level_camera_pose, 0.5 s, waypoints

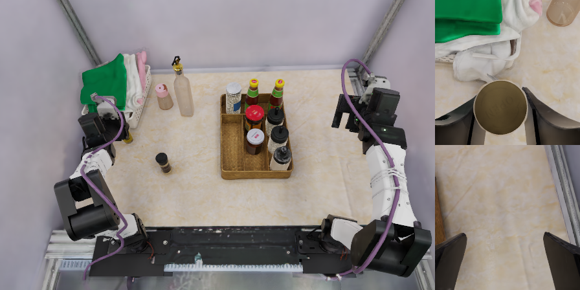R 394 726 500, 17 59 79, 98 0 -21, 87. L -384 830 568, 2 43 90, 100 0 -2, 37. Camera 952, -3 87 50, 100 4 0
R598681375517559579598500479087 L404707392502543590600500498037

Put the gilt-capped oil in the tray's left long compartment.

R598681375517559579598500479088 L405701392502542591600501497000
